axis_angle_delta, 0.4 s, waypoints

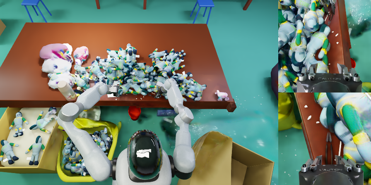R 688 -179 287, 14 31 -94, 94 -34 3, 37. L 669 145 426, 37 -47 -80, -89 7 -45, 57. Camera -81 33 1673, 51 -3 -86, -4 -100 1

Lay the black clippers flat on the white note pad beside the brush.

right position: 0.1 0.2 -0.7; rotation: -0.94 -0.27 0.23 0.2; gripper: 3.6
left position: 0.0 0.0 0.0; gripper: 5.8
